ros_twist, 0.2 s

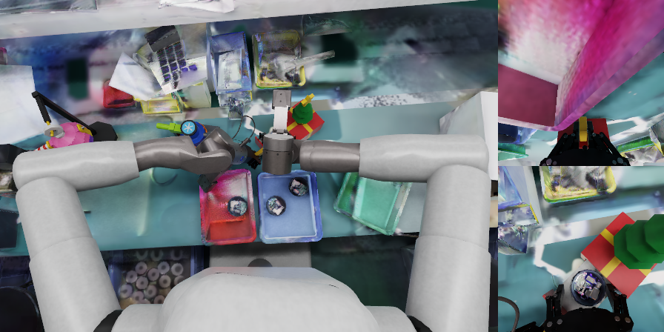R 453 -55 62, 50 -5 -86, -11 -99 -1, 70. L 397 14 39, 25 -33 -91, 79 61 0, 12. Camera 138 3 855, 27 4 -96, 1 -100 -4

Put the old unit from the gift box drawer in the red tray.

right_twist: {linear: {x: -0.002, y: -0.001, z: -0.013}, angular: {x: -0.01, y: 0.00, z: 0.00}}
right_gripper: {position: 0.070}
left_twist: {linear: {x: 0.000, y: 0.000, z: 0.000}, angular: {x: 0.00, y: 0.00, z: 0.00}}
left_gripper: {position: 0.000}
